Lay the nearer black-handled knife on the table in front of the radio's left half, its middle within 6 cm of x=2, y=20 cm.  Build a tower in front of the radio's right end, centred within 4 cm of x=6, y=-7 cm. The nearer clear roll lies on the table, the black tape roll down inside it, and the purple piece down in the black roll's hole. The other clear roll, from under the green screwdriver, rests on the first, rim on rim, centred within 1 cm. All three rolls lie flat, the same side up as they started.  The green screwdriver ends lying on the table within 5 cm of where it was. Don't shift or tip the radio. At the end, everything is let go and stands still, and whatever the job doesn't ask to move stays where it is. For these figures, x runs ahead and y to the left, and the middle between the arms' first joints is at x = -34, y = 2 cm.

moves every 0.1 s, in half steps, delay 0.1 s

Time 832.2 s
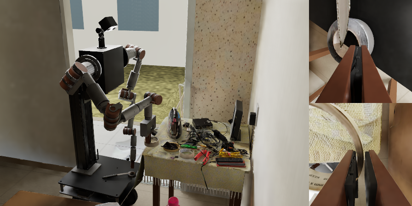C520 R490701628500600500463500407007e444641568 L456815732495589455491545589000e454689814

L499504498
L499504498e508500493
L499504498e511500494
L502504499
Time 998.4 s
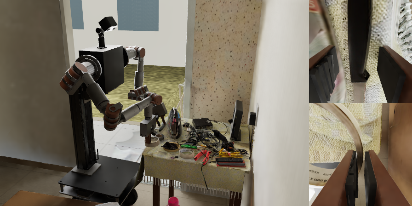C520 R490701628500600500463500407006e444641568 L515714720539589477415545529036e476687803

L493478503
L489472506
L488468507
L486464507
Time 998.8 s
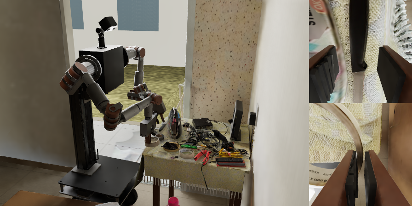C520 R490701628500600500463500407006e444641568 L513709722539589477415544530036e475687802

L492478501
L497494499
hold
hold
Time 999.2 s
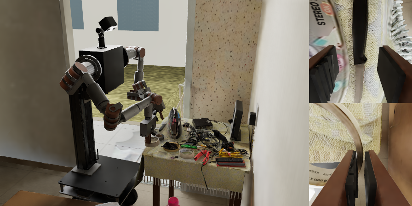C520 R490701628500600500463500407006e444641568 L511705722539589476415545529036e475686800

hold
L501472519504500509500
L501444538508500521500
L503434537507500523500
L503434535505500524500
L501434536507500523500e542470448
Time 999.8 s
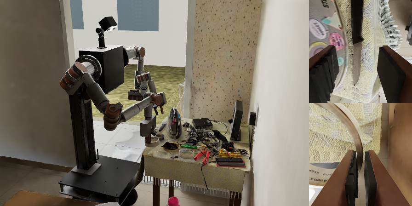C520 R490701628500600500463500407006e444641568 L511696729527594482411532532036e477684793

L501434538507500523500e491464424
L507460519502500512500
L496490500
hold
